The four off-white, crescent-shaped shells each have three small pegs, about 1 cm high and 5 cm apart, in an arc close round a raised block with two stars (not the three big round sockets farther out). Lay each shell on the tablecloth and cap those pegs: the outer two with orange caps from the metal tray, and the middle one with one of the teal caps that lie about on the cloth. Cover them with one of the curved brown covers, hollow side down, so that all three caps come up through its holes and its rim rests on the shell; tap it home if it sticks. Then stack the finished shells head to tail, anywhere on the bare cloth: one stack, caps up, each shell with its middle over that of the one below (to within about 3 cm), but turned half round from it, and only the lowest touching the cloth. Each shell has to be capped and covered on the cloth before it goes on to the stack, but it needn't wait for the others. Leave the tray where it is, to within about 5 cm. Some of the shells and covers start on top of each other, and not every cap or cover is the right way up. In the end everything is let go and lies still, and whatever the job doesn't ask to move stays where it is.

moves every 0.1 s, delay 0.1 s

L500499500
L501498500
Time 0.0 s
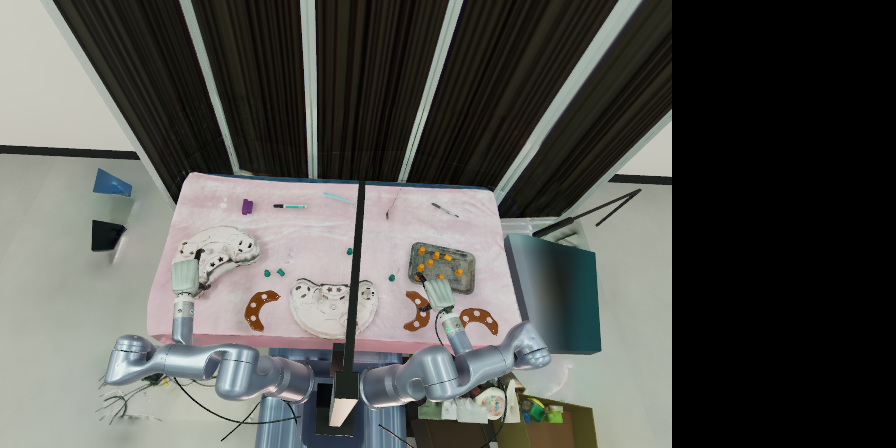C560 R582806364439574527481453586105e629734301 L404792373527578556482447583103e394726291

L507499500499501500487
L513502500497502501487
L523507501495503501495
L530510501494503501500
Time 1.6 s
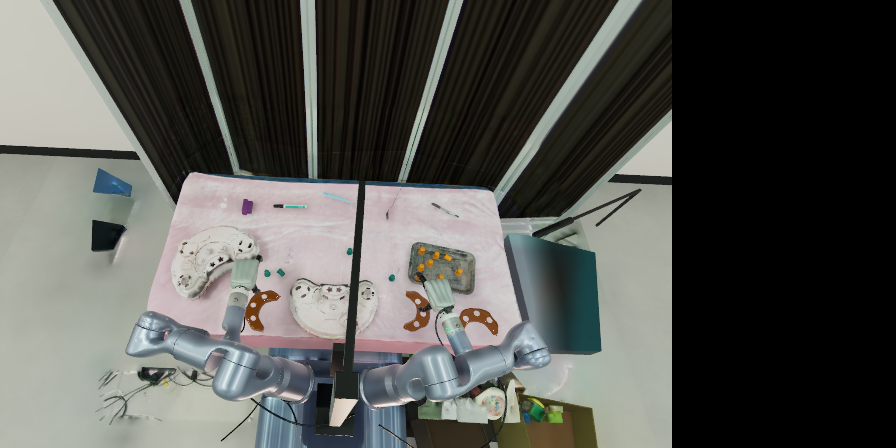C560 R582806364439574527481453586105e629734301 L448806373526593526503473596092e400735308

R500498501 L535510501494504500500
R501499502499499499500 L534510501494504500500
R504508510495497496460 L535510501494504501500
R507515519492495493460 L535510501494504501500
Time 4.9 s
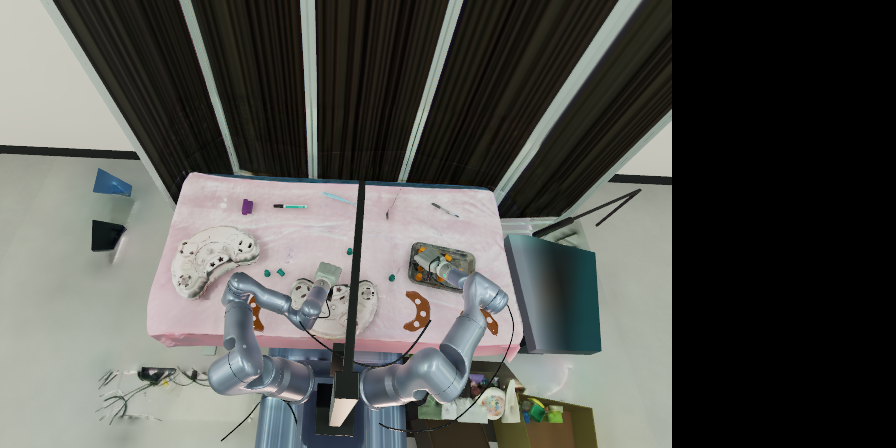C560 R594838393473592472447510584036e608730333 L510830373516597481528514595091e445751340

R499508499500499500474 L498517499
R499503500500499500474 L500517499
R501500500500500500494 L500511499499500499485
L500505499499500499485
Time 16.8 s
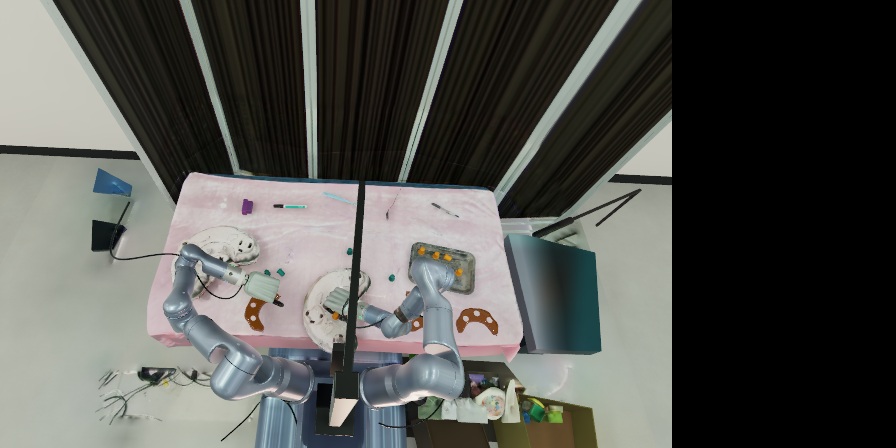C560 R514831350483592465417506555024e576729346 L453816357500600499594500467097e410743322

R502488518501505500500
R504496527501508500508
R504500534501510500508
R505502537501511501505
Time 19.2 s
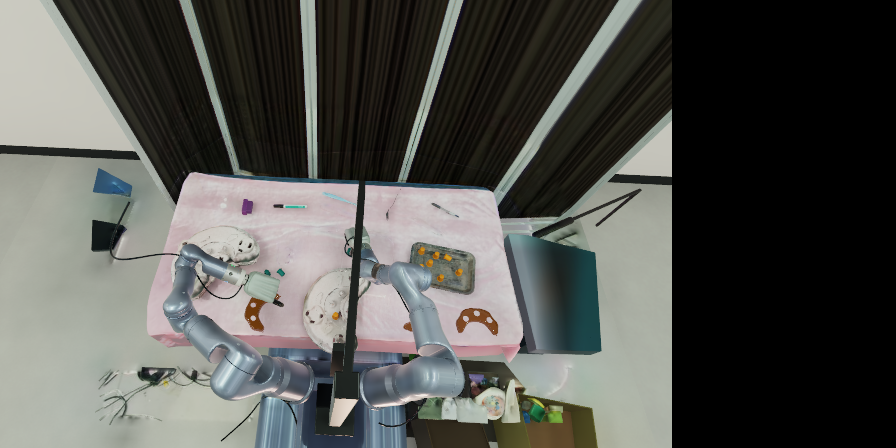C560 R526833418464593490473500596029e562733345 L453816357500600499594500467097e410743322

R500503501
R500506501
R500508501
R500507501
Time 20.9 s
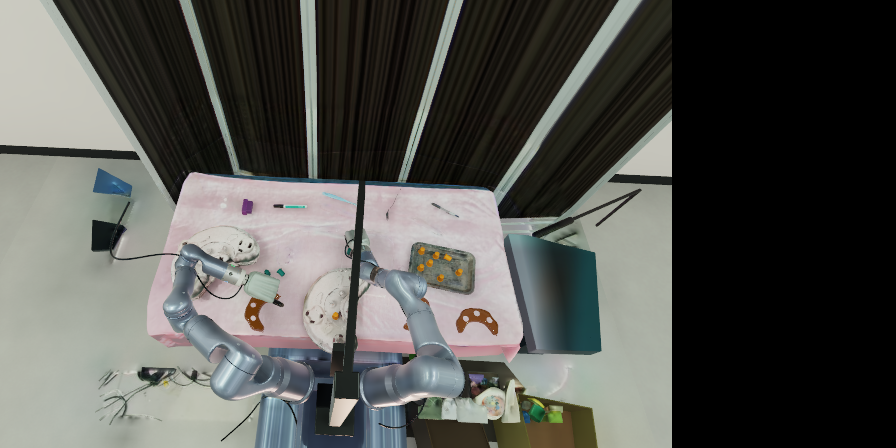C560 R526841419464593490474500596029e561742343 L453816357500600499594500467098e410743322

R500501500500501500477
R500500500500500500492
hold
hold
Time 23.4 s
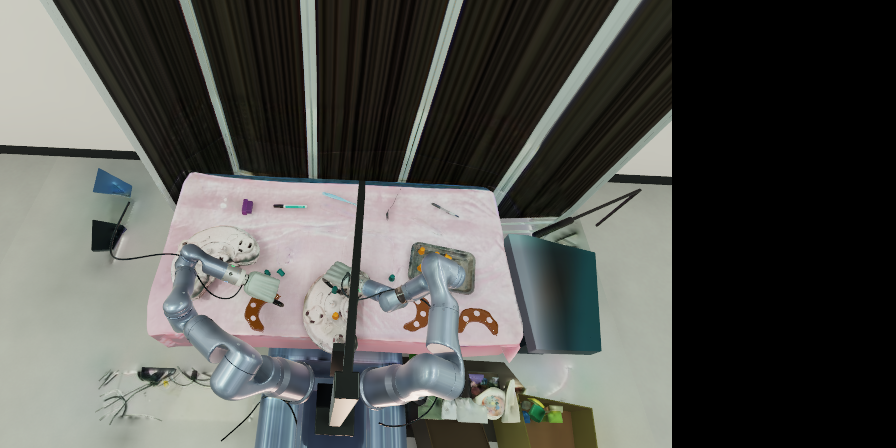C560 R511827371480593468417502556017e581724345 L453816357500600499594500467098e410743322

R497501484500493499500
R497502486500494499500
R497503488500495500500
R498502491500496500500
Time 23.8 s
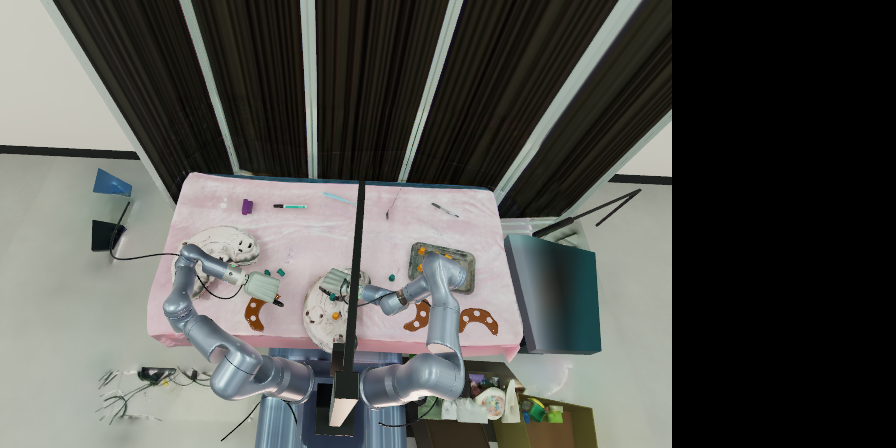C560 R510827364484593467412502548017e582724345 L453816357500600499594500467098e410743322

R500505494
R500507497
R500509499
R500508500
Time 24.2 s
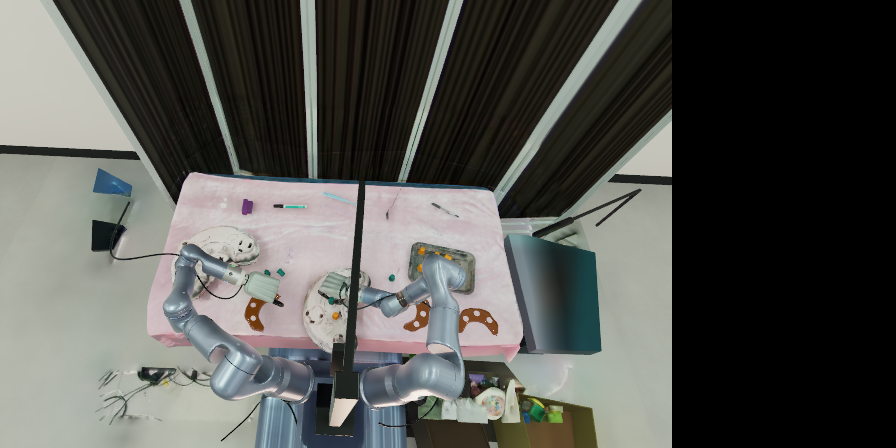C560 R509829362485593466411502546017e582726345 L453816357500600499594500467098e410743322

R501507500
R501504500
R501502500
hold
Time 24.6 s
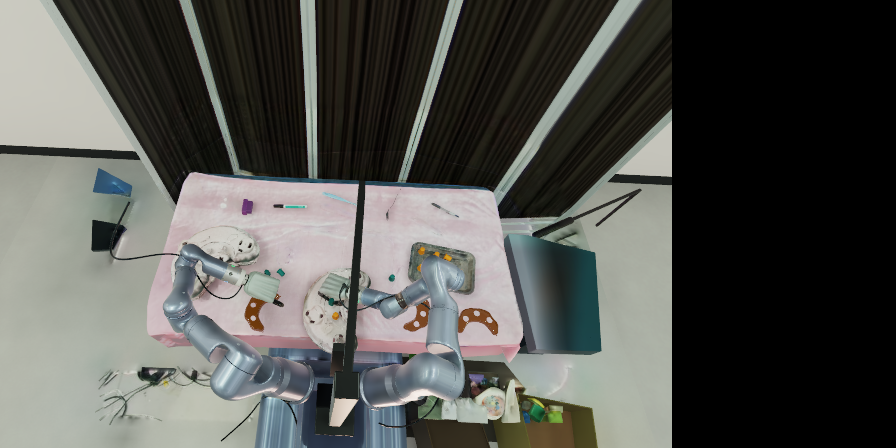C560 R509831362485593466411502546017e582728345 L453816357500600499594500467098e410743322

hold
R502501500
R503502500
R503502500
R501502501
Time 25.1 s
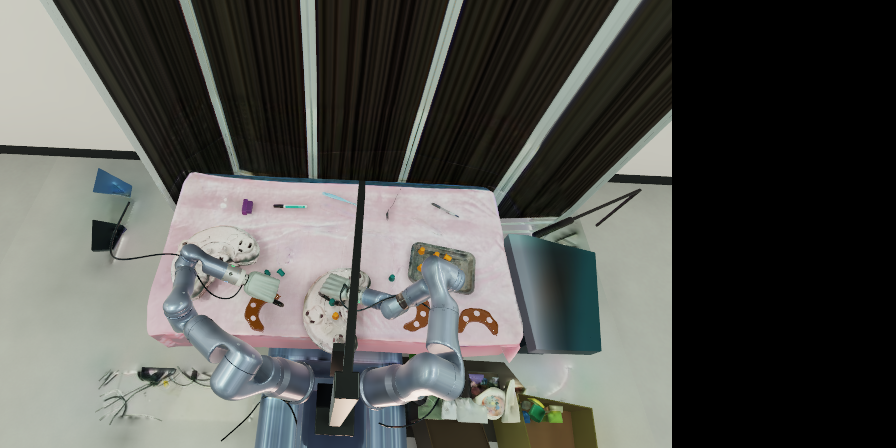C560 R510831362485593466411502546017e582728345 L453816357500600499594500467098e410743322

R500503501
R500505500
R500506499
R501506500
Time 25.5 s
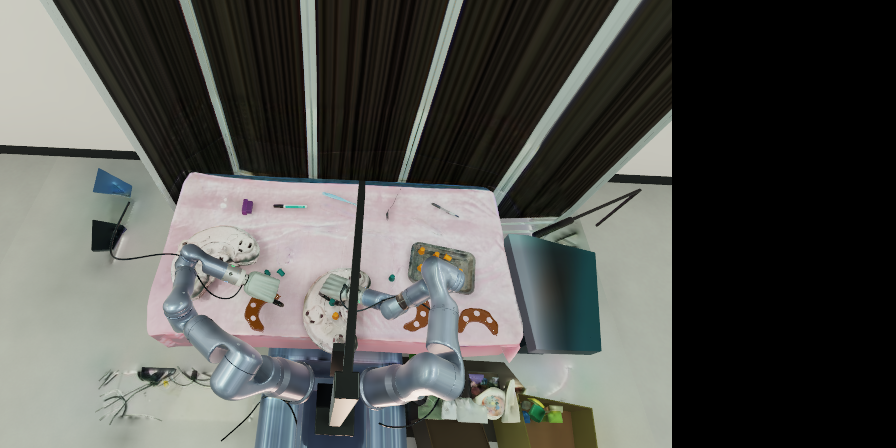C560 R510832362485593466411502546017e582729345 L453816357500600499594500467098e410743322

R501503500
hold
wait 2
R500502499
R500504500
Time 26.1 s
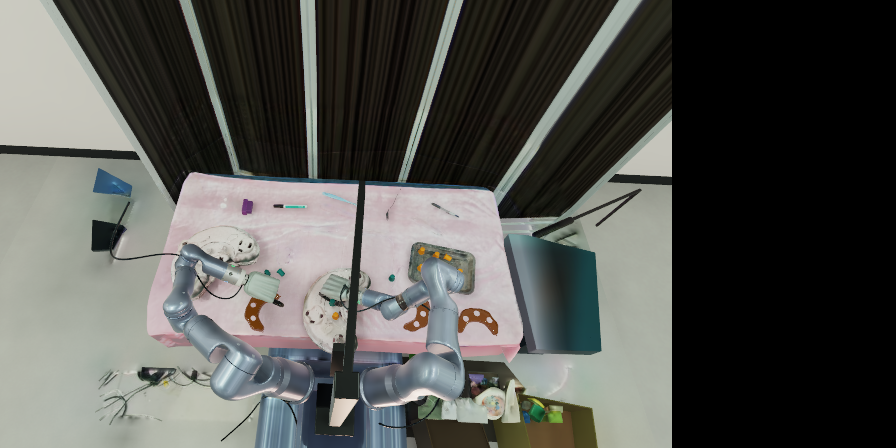C560 R510834362485593466411502546017e582730345 L453816357500600499594500467098e410743322

R500503500500500500517
R500501500500500500517
R501488500500500500508
R502477501
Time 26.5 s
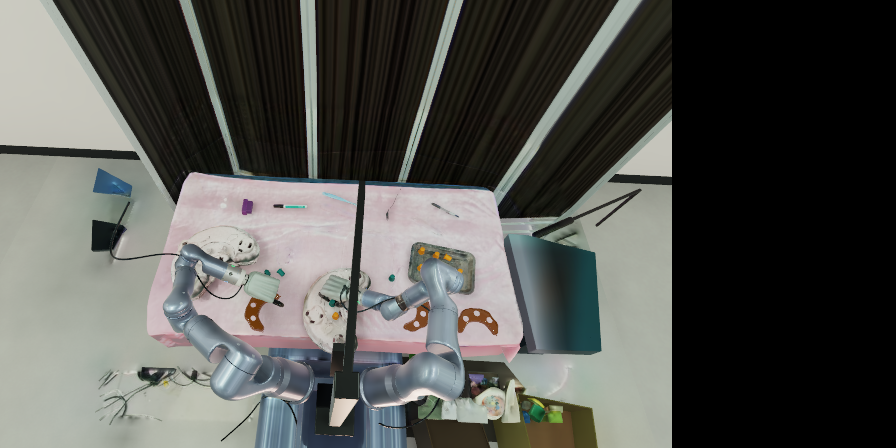C560 R510834362485593466411502546024e583730345 L453816357500600499594500467098e410743322

R508479506500505500500
R514487510500509500500
R524496512499513500508
R529500515499516500508
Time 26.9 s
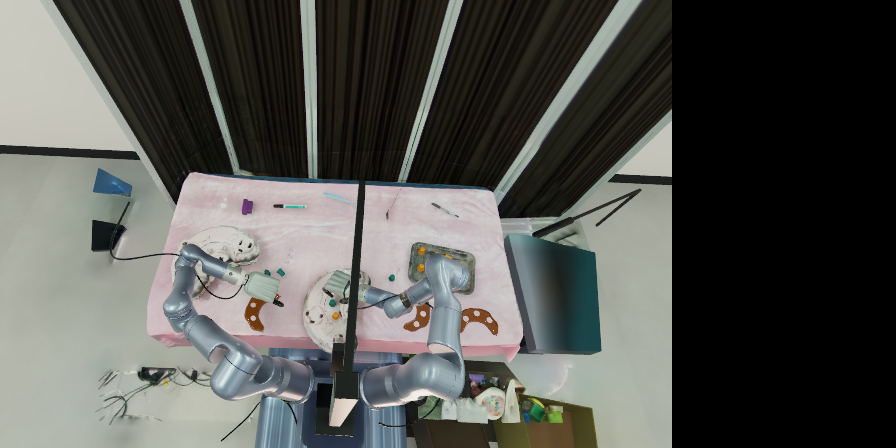C560 R514827364482593467415503553026e584724345 L453816357500600499594500467098e410743322

R533502516499518499505
R532501516499518500500
R532501516499517500500
R532501516499517499500
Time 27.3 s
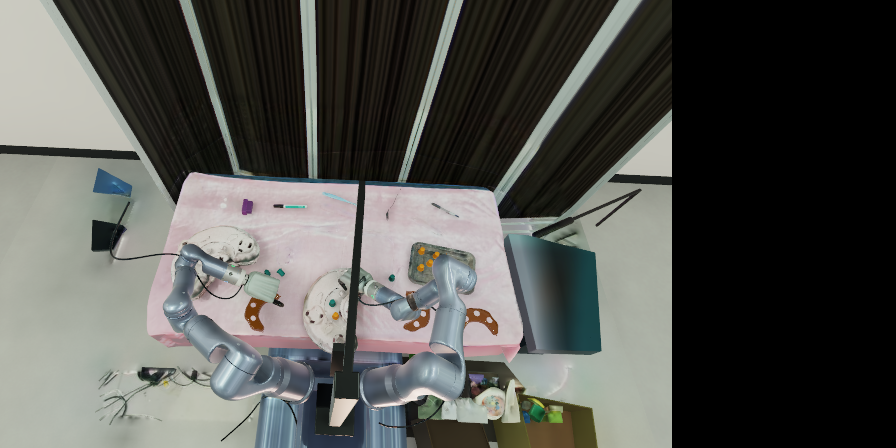C560 R527828370475592471430504572029e588724343 L453816357500600499594500467098e410743322

R531501515499518499500
R531502515499518500500
R532502515499518500500
R532501516500517500500
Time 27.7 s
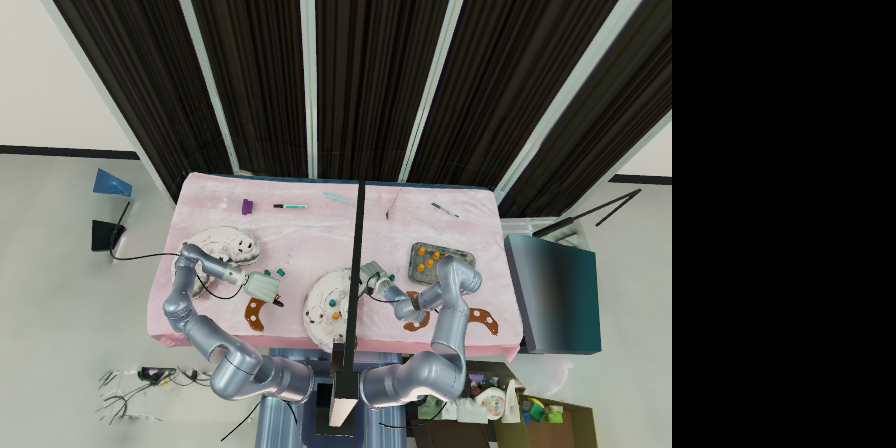C560 R540829376469592476450506587029e591724342 L453816357500600499594500467098e410743322

R531500517500517500500
R532501517499518500500
R531500518500518500500
R531500518500518500500
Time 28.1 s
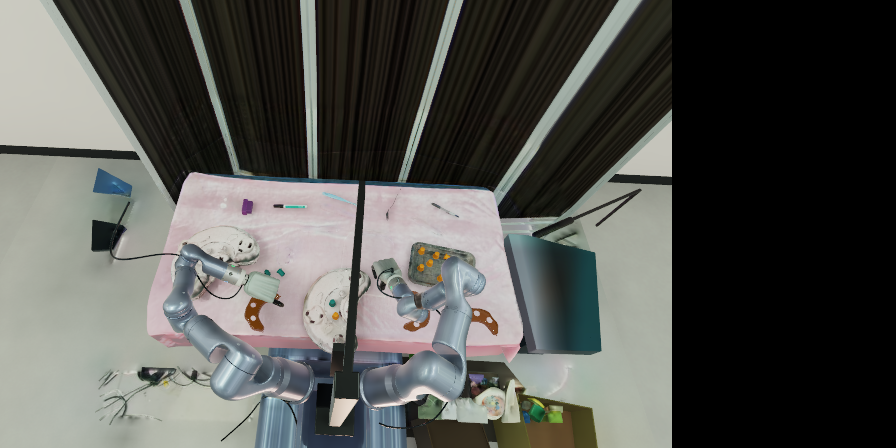C560 R553830382464592483473507596029e593724341 L453816357500600499594500467098e410743322

R531500517499518500500
R532501517499518499500
R531501517500517500500
R529500517500517500500
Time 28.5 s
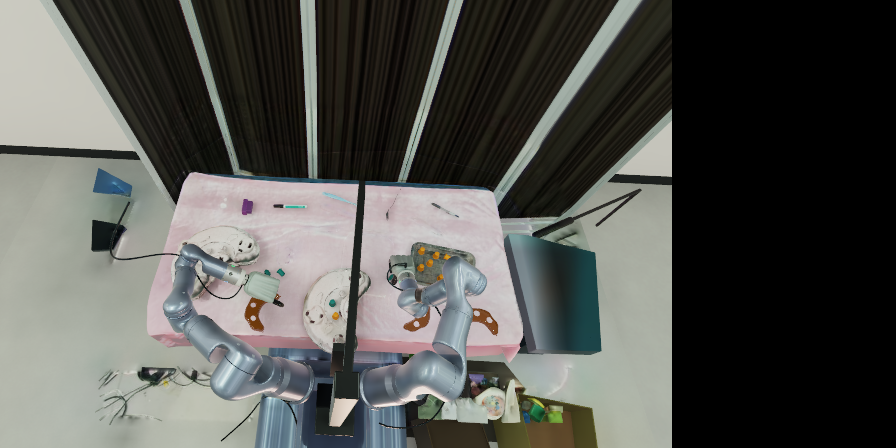C560 R566830388461592492498508600029e594724341 L453816357500600499594500467098e410743322

R530501516499517500500
R529501516499517500500
R529500517500517500500
R529500517500517500500
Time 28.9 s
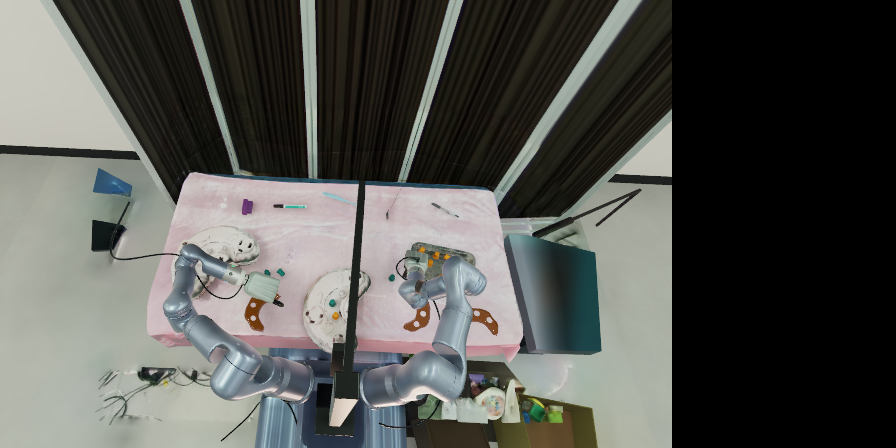C560 R579831395461592501523509597029e594724341 L453816357500600499594500467098e410743322

R526501515499516500500
R522501513499514501500
R515500510500511501500
R513501508500509501500
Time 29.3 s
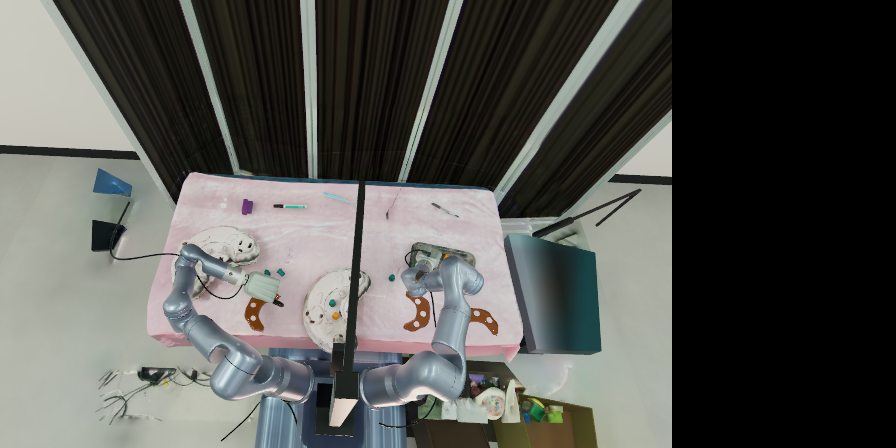C560 R591832400463592508543510590029e592724342 L453816357500600499594500467098e410743322

R510502508500507501500
R509502507500506500500
R506502504500505500500
R504502503500504501500
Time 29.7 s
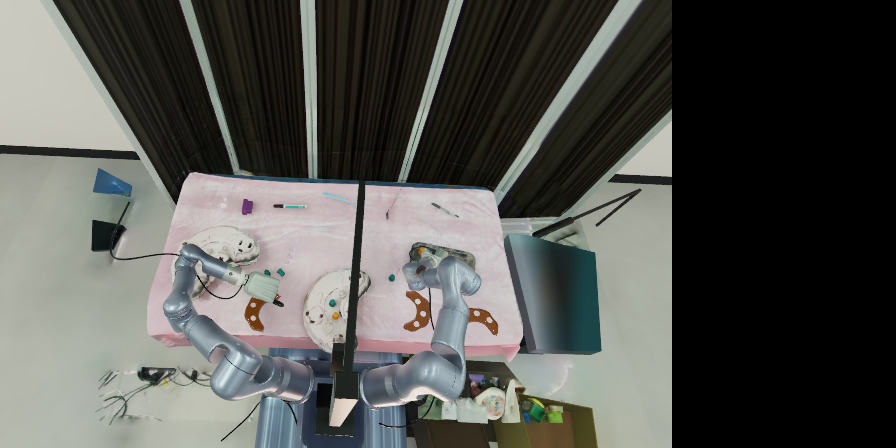C560 R596832402464593511552510585029e591726342 L453816357500600499594500467098e410743322

R501503503
R500506502
R499508500
R500507500
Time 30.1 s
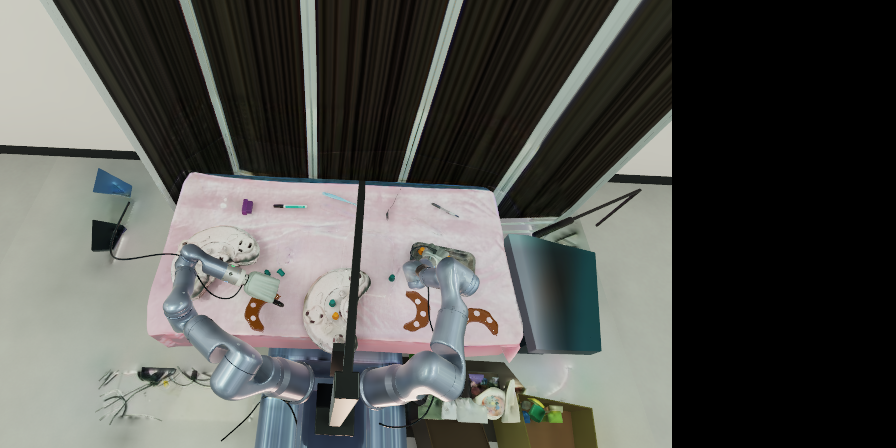C560 R597834403463592512554510584029e591727342 L453816357500600499594500467098e410743322

R500504501
hold
hold
hold
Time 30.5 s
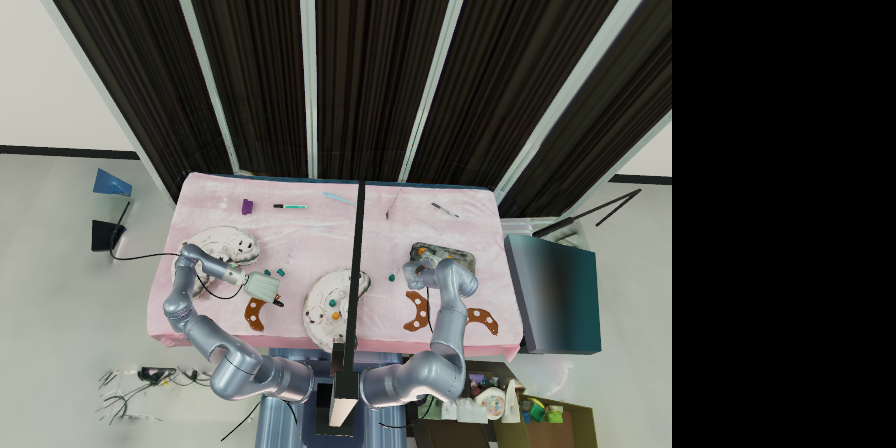C560 R597835403463592512554510584029e591729342 L453816357500600499594500467098e410743322

hold
R500504501
R501507501
R501508500
R501507500
R500507500
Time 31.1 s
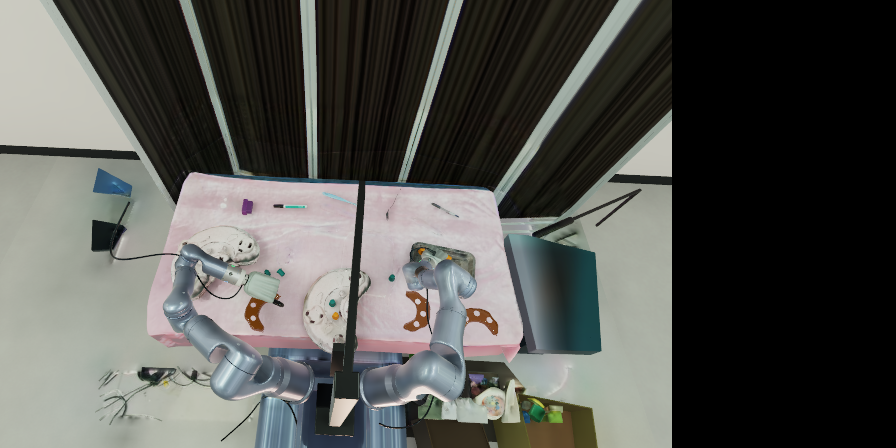C560 R597838404463592512554510584029e590731342 L453816357500600499594500467098e410743322

R500507500
R500507500
R500504500
R500502500500500500477
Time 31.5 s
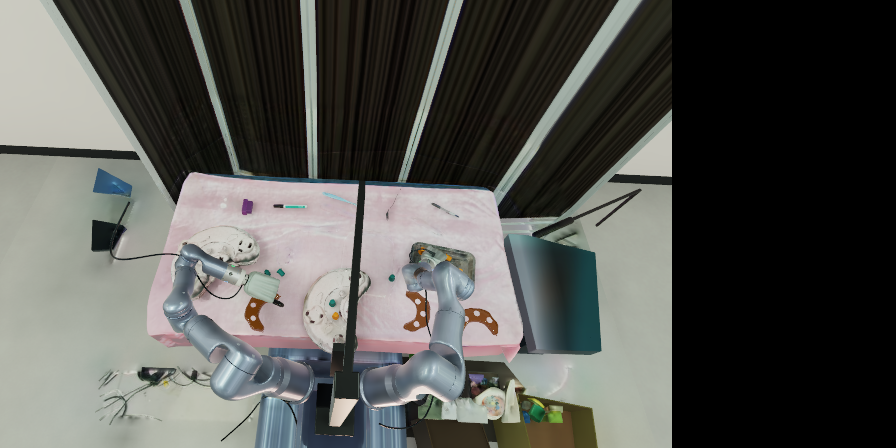C560 R597840404463592512554510584029e590734342 L453816357500600499594500467098e410743322

R500501500500500500477
R500500500500500500493
hold
hold
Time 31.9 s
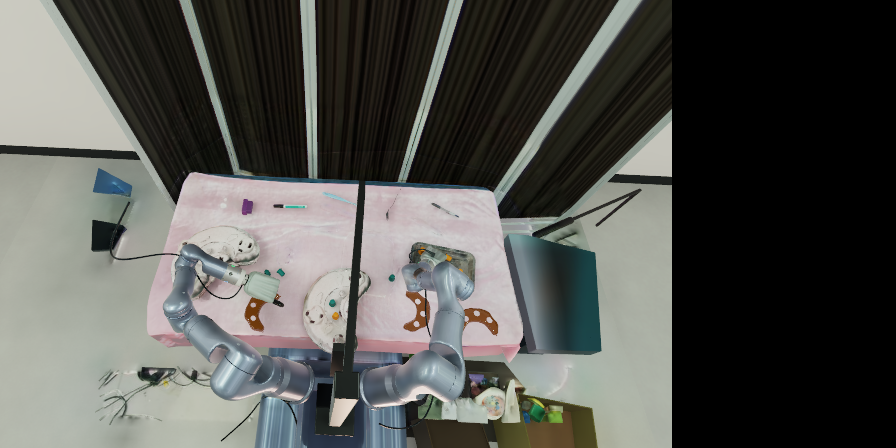C560 R597841404463592512554510584016e590733342 L453816357500600499594500467098e410743322

hold
R499487499
R498474499500499500500
R492475499501493500500
R485483496501488500500
R480492491500483500500
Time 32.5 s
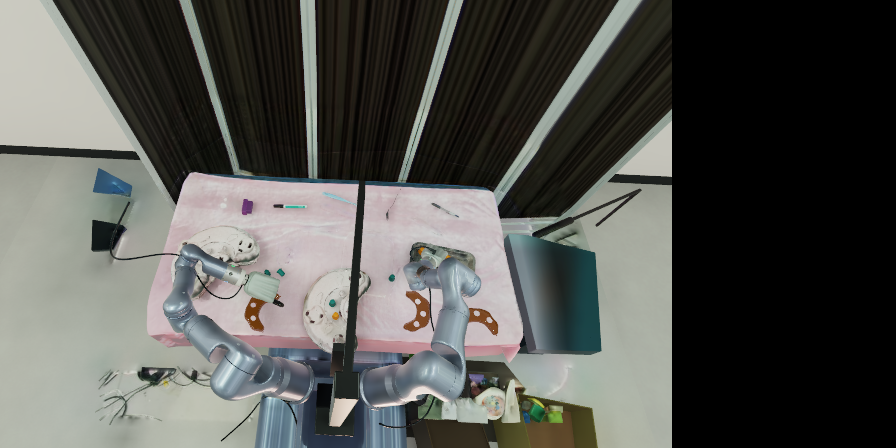C560 R595833403462592510548510587016e592727342 L453816357500600499594500467098e410743322

R479496491500481500500
R478498490500481500500
R478498490500481500500
R479498489500481500500
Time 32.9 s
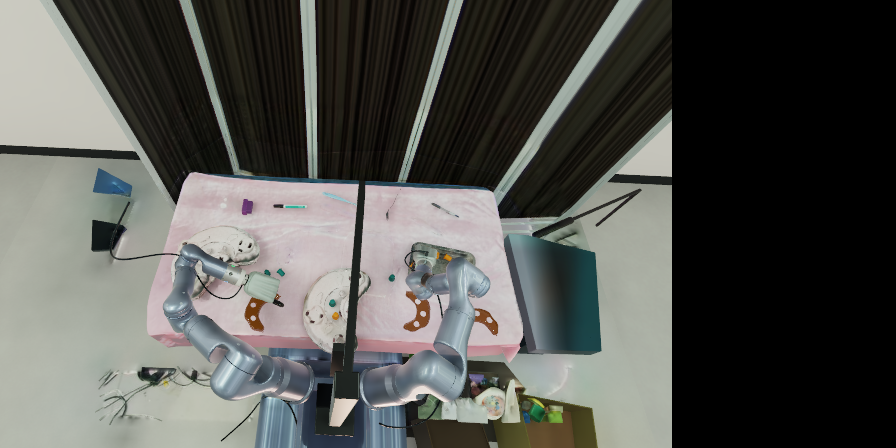C560 R585831399461592500523510597016e597723340 L453816357500600499594500467098e410743322

R478498490500481501500
R478498490500481501500
R478498490500481500500
R477497490501481500500
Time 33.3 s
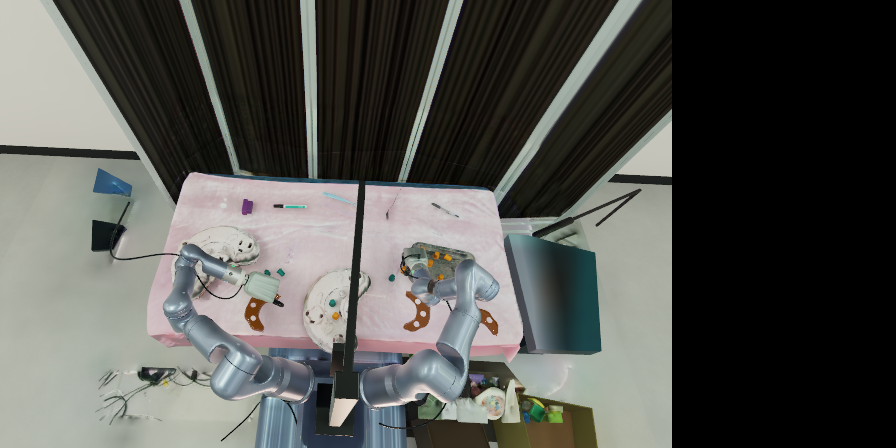C560 R576831395462592489496510599016e601722338 L453816357500600499594500467098e410743322

R476497491501481501500
R477497491500481501500
R477497491500481500500
R478497492501482500500
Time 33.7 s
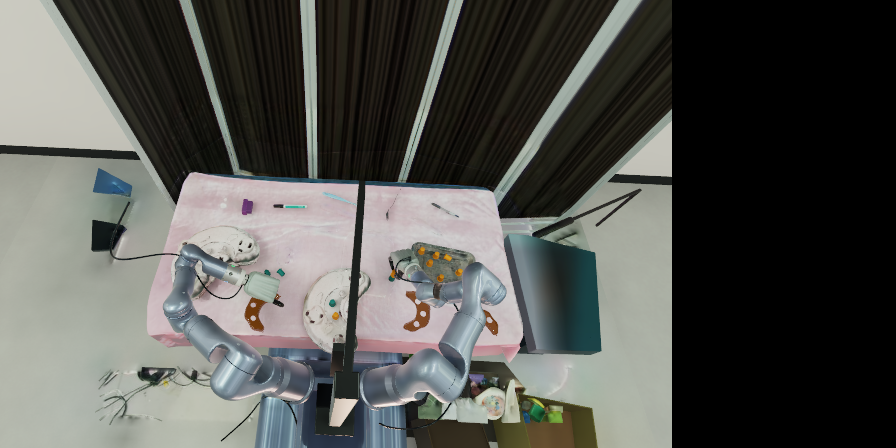C560 R566830391466592479468510594016e605722335 L453816357500600499594500467098e410743322

R477497492501482501500
R478497492501481501500
R478497492501481500500
R479497492501481500500
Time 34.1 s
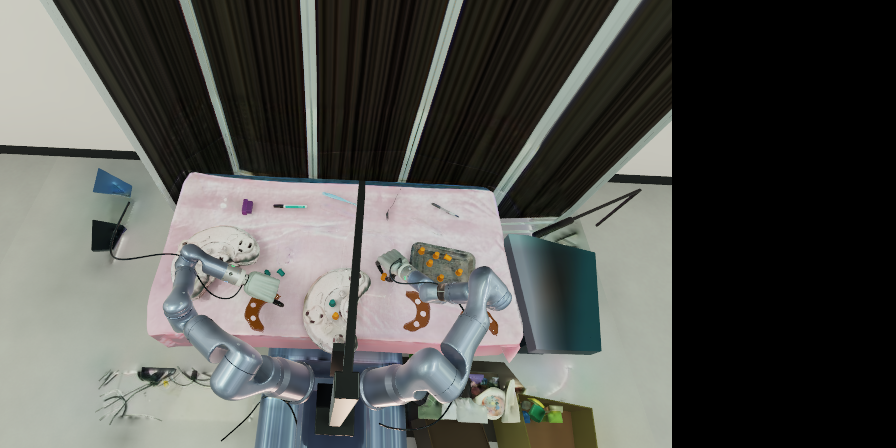C560 R557829387472592471444508582016e609724332 L453816357500600499594500467098e410743322

R477497491500481501500
R478498491500481500500
R478499492501481500500
R479499492501481500500
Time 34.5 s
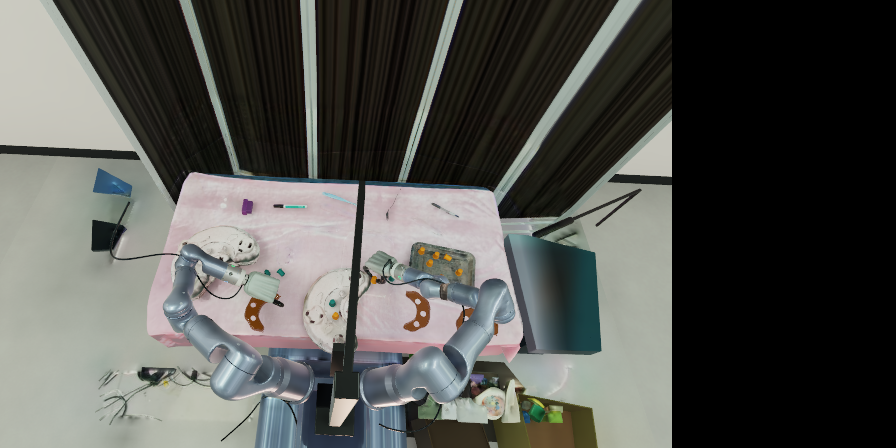C560 R547828383481592465423508563016e614733326 L453816357500600499594500467098e410743322

R479499490499483501500
R473497488498484503500
R473497489498483503500
R474496490498482502500
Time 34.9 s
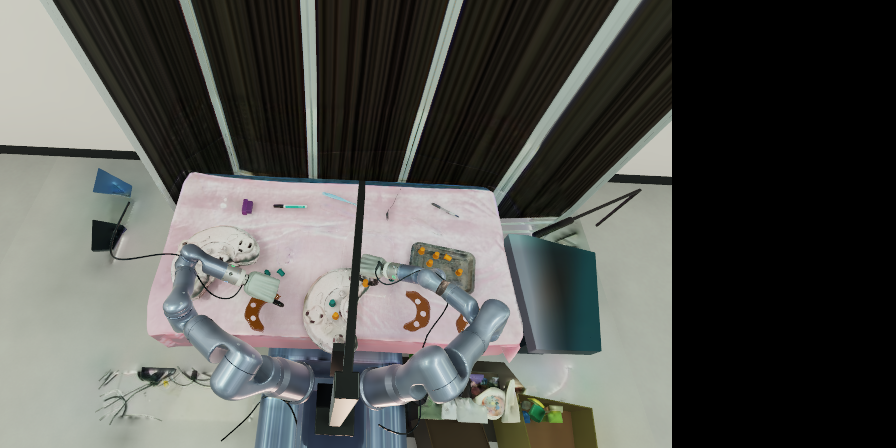C560 R539828380492593463409508540016e613750321 L453816357500600499594500467098e410743322

R474496490499482502500
R474496490499482501500
R474496489499482501500
R474496490500482501500
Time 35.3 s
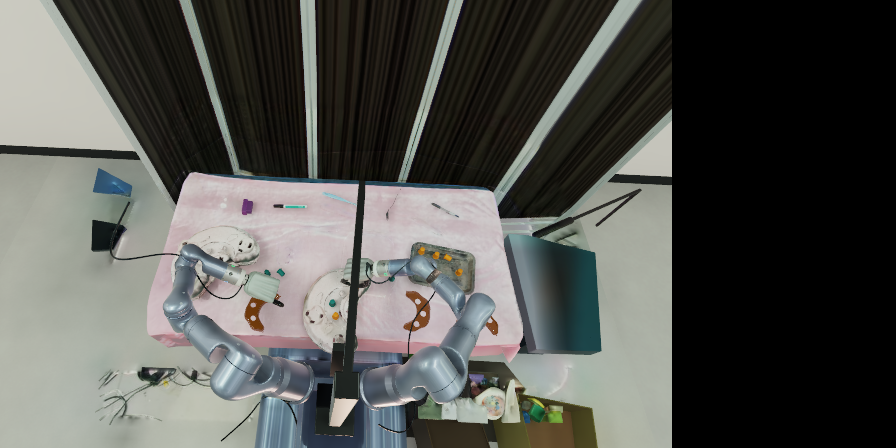C560 R530827376502592462401507514016e604753327 L453816357500600499594500467098e410743322

R477497491499484501500
R483497494499489501500
R487499496499492501500
R488500496500492501500
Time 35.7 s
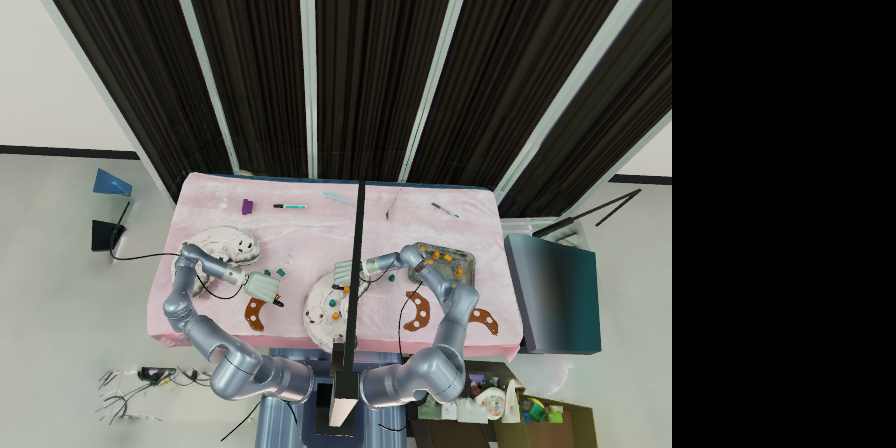C560 R522827373509592462400507493016e595753333 L453816357500600499594500467098e410743322

R488500496499493501500
R492500497499496501500
R495502499
R497504500
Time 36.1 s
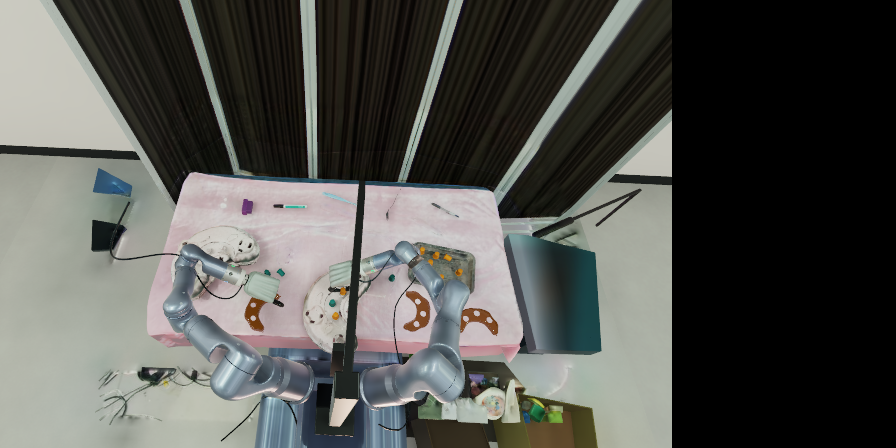C560 R519828371512592463401506485016e590753336 L453816357500600499594500467098e410743322

R497505500500499501500
R497505500
R496505500
R497502500
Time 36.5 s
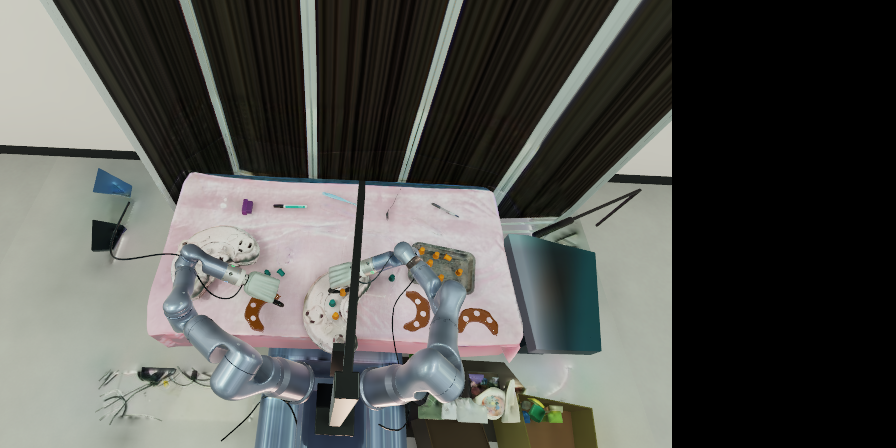C560 R519830371512592463401506484016e588754336 L453816357500600499594500467099e410743322

R497499500
R498498501
R498498501
R498498501
R498498501
hold
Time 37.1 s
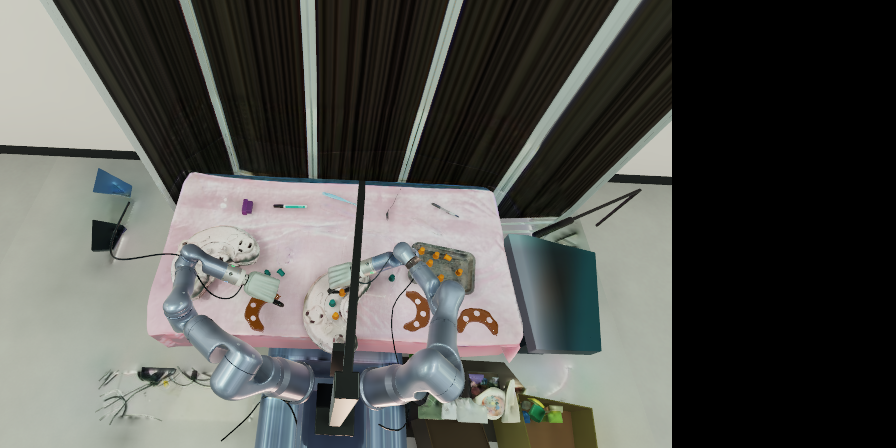C560 R519831371511592463401506484016e587754336 L453816357500600499594500467099e410743322

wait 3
R499500499
R499501499
R499502499
R500503499
R501504500
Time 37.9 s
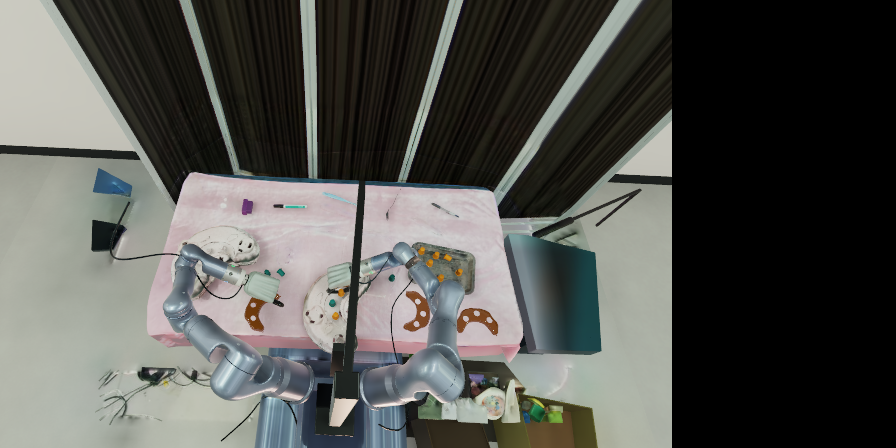C560 R518830371511592463401505484016e587754336 L453816357500600499594500467099e410743322

R501505500
R500506499
R499506499
R500504499
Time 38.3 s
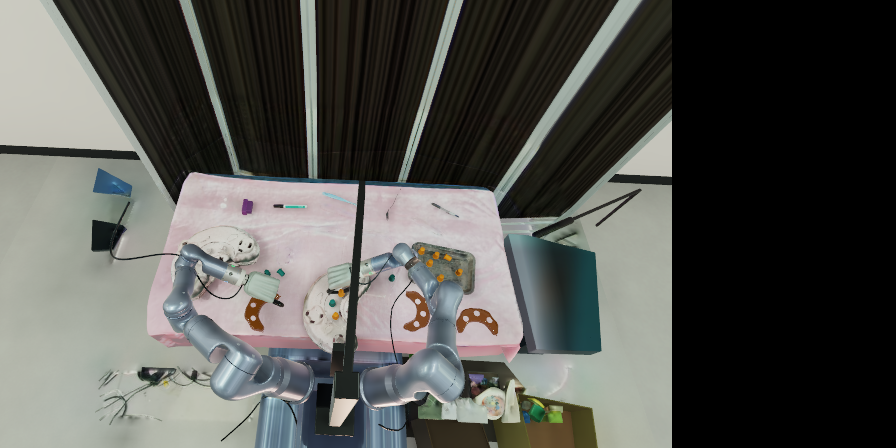C560 R518832371511592463401505484016e586755336 L453816357500600499594500467099e410743322

R500502498
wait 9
R501502499
R501504500
R501503500500500499518
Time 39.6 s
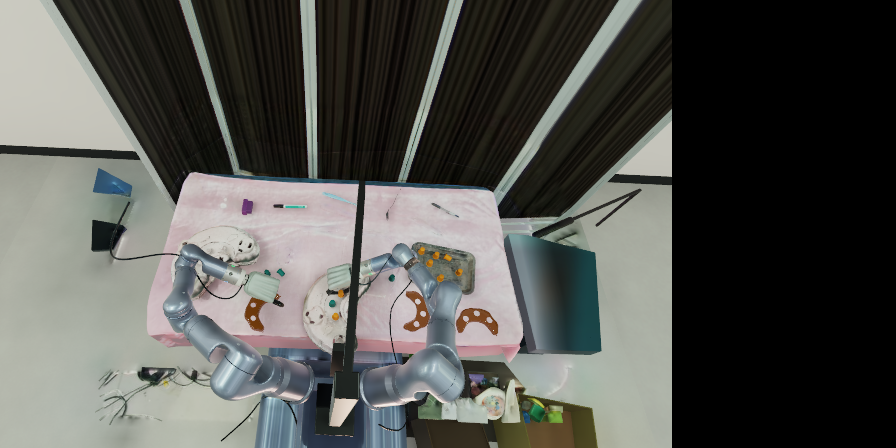C560 R518833371511592463401505484016e586755335 L453816357500600499594500467099e410743322

R500500501500500500518
R500485502501500500509
R501470503
R509473504502504500500
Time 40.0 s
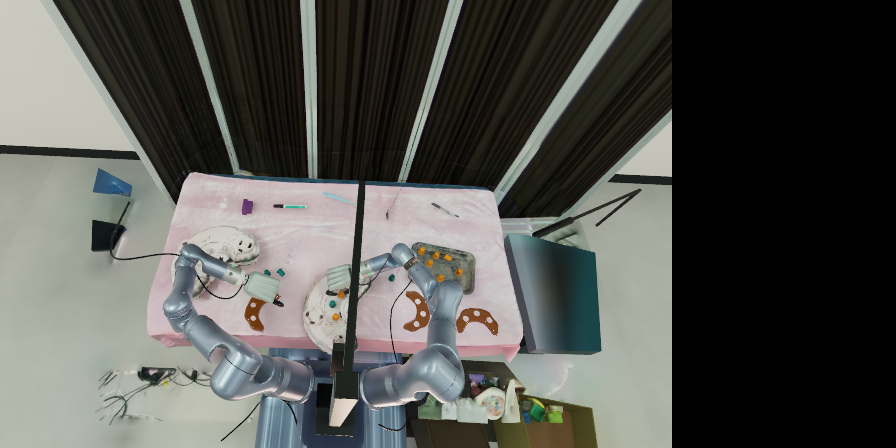C560 R517830370512592462402506484024e588754335 L453816357500600499594500467099e410743322

R517482503502509500500
R528492501502514500532
R534497500502517501532
R538502499502519501515
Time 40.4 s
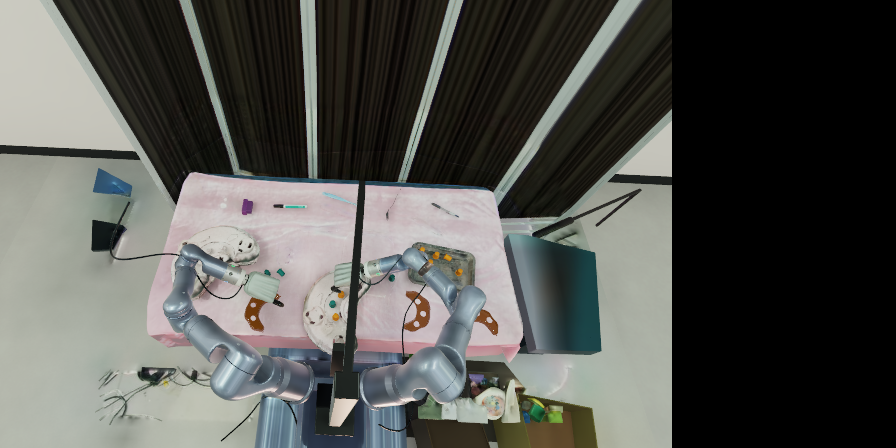C560 R525824369505592461400505498046e602751329 L453817357500600499594500467099e410743322

R537502499501520501500
R537502499501520500500
R537502499502519500500
R537502499502519500500
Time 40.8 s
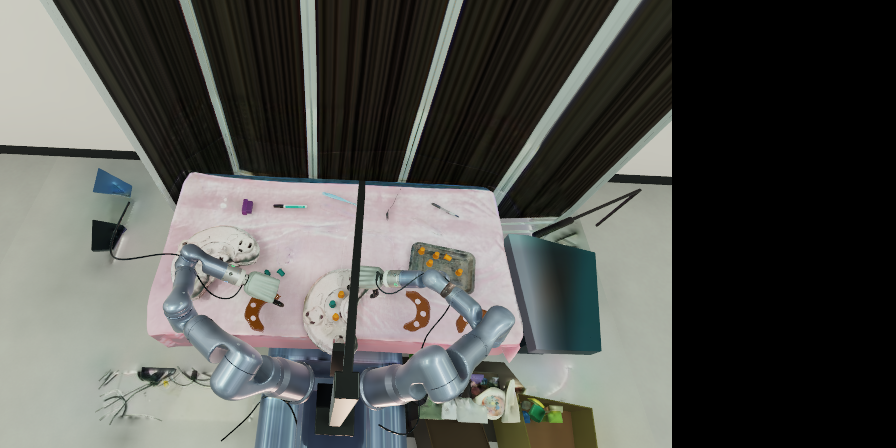C560 R539825367493592461404504526053e617750315 L453817357500600499594500467099e410743322

R538502498501520501500
R538502498502519500500
R538502498501520500500
R537502498501519500500
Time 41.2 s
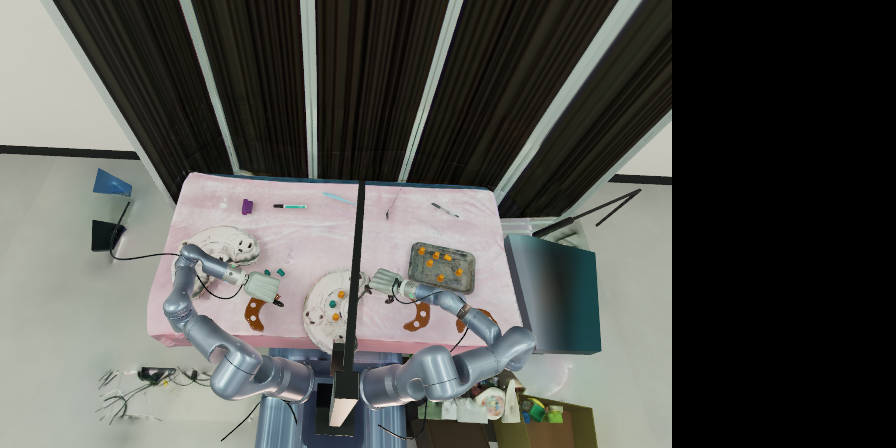C560 R553826365482592465414502552053e625747301 L453817357500600499594500467099e410743322

R538502498502519500500
R538502498501520500500
R538502498501520500500
R539501498502519500500
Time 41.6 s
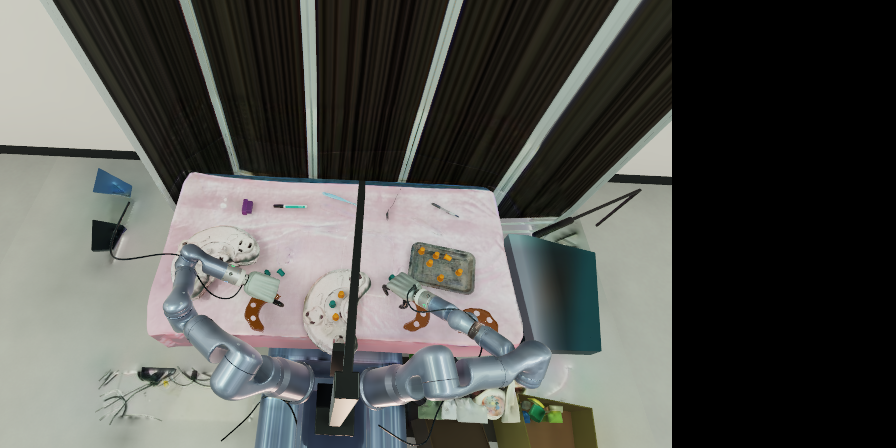C560 R567827363472592472432501573053e630741291 L453817357500600499594500467099e410743322

R538502497501519500500
R537502497500520500500e504486490
R538501497500520500500
R538501496500521501500
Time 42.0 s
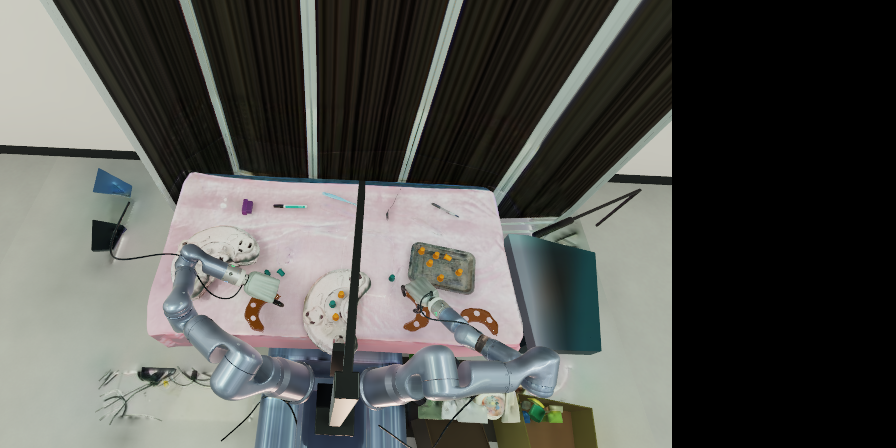C560 R581828361465592481454500589053e631736285 L453817357500600499594500467099e410743322

R538502496501520501500
R538502496501520501500
R538502497501520500500e500496493
R537502497500520500500e500496497
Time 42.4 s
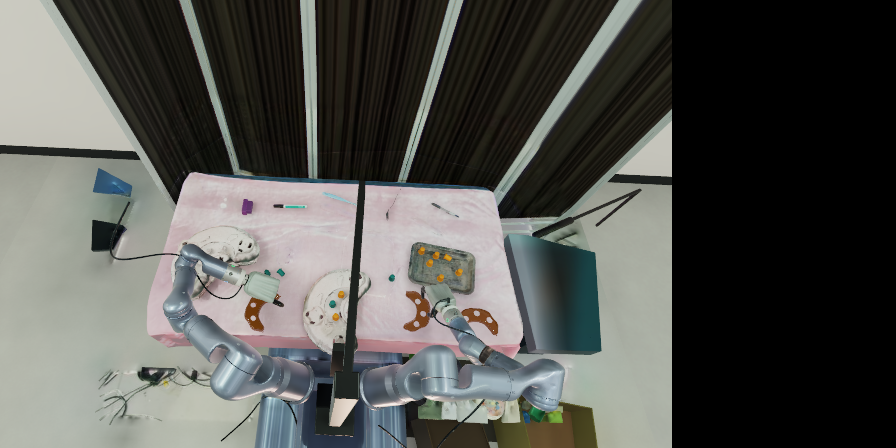C560 R596829359459591493481499598053e632735279 L453817357500600499594500467099e410743322

R537502496500519500500
R538501496501520500500
R538501496501520501500
R537501497501520501500
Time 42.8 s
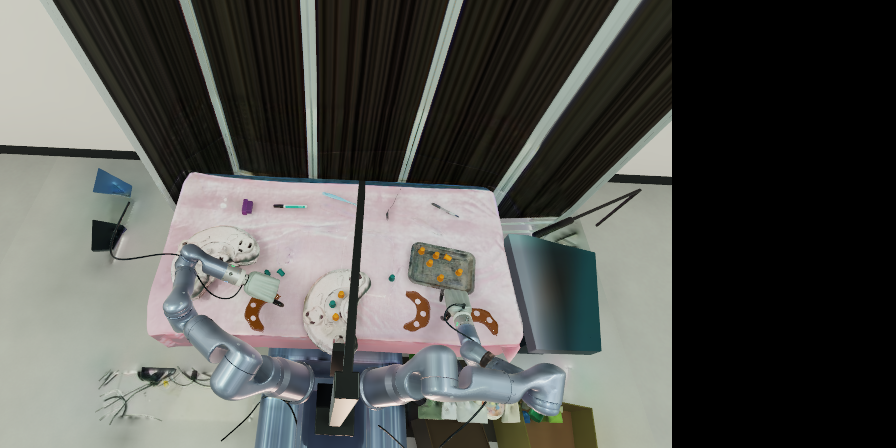C560 R610830357458591504508499600053e631735276 L453817357500600499594500467099e410743322

R539502497500520500500
R539502496500520500500e500501504
R539501497501520500500
R538501496500520499500
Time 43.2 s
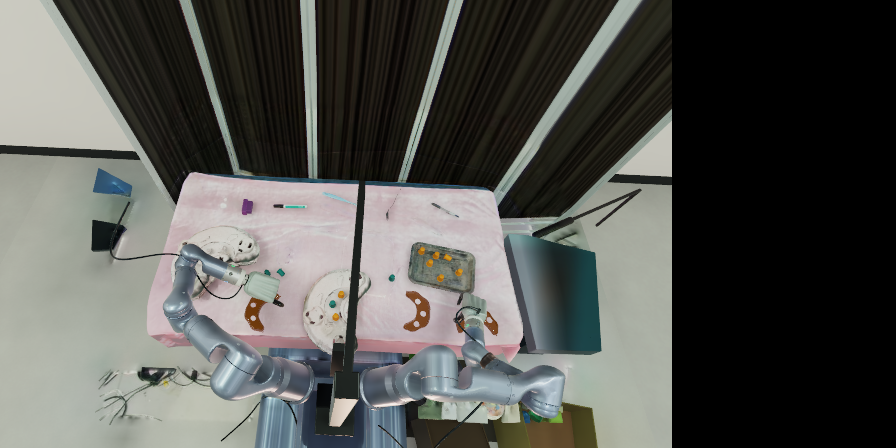C560 R624831355459590516535499593053e631736276 L453817357500600499594500467099e410743322

R538501497500520500500
R537501498501520500500
R538501497501520500500
R536501497501519501500
